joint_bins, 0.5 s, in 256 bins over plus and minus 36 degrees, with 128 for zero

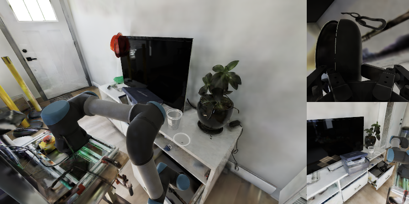R joints -264 -1 81 -144 -73 -41, 462 255 206, -44 25 -86, 57 -66 -48, 4. Camera 641 -186 1200, -43 73 -52, 88 48 -5

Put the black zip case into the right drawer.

128 129 126 131 129 127 1
